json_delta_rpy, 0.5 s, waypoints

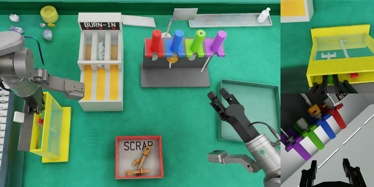R 389 -203 247, 88 47 -5, -38 76 53, 51. L 392 290 174, 0 11 -99, -100 -2 0, 11. Camera 155 24 838, 38 -3 -93, -2 -100 2

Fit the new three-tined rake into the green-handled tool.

{"right": {"position": {"x": -31.7, "y": -1.0, "z": -12.9}, "rotation": {"roll": 30.8, "pitch": 14.8, "yaw": 9.7}, "grip": 0.56}, "left": {"position": {"x": -0.9, "y": -0.3, "z": 73.0}, "rotation": {"roll": 0.4, "pitch": -5.2, "yaw": 0.1}, "grip": 0.00}}
